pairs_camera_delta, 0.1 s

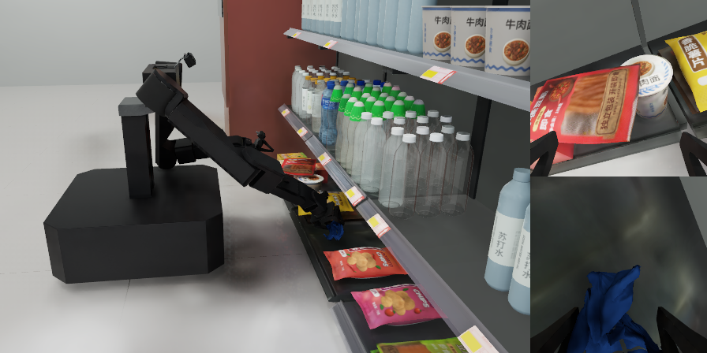R 273 189 1809, 66 62 43, 73 -38 -57, 61. L 28 -90 2111, 91 31 26, 0 63 -77, 99. Camera 858, 0 -94 -34

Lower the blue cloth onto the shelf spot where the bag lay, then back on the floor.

R: position x=-26 y=-34 z=-12 rotation rx=+1.0 ry=-4.9 rz=-0.8 grip=-3 | L: position x=+0 y=+0 z=+0 grip=-1
